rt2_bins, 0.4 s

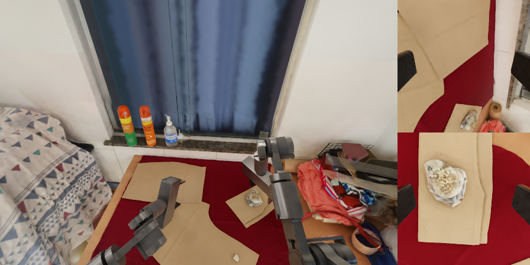R 554 -269 114, 15 -22 -96, -84 -54 -1, 94. L 551 87 117, 72 -25 -64, 60 -22 77, 94. Base. Camera 55 -2 829, 79 0 -61, 0 -100 -1

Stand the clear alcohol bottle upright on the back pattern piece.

0 128 128 128 128 128 128 0 165 127 133 179 109 86 0 128 128 128
